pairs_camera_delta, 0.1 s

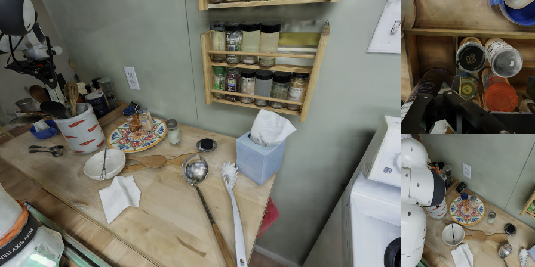R -660 -186 927, 10 80 60, -89 -20 41, 81. Camera 525, -8 -80 -59

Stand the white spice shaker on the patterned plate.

position x=-20 y=+6 z=+16 rotation rx=-0.4 ry=-0.2 rz=+1.0 grip=-1
